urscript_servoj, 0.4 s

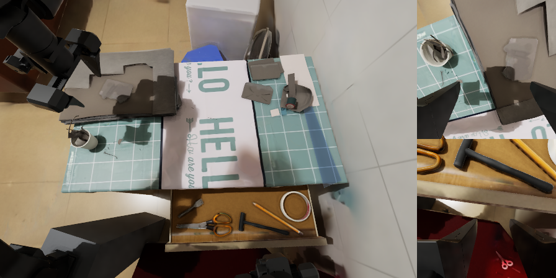R joints 56 74 10 -9 13 29, 131 -184 -54, 35 11 -93, 42 -91 5, 39. L joints 7 124 120 -85 0 -83, 415 358 131, 1 1 -100, 100 0 1, 86. Camera 242 5 519, 30 9 -95, 26 -96 0
servoj([0.9793, 1.2885, 0.1710, -0.1503, 0.2328, 0.5029]) # right
rq_move(139) # right
servoj([0.1158, 2.1612, 2.0894, -1.4894, -0.0029, -1.4524]) # left
rq_move(0) # left

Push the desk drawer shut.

rq_move(138) # right
servoj([0.1153, 2.1337, 2.0779, -1.5089, -0.0029, -1.4547]) # left
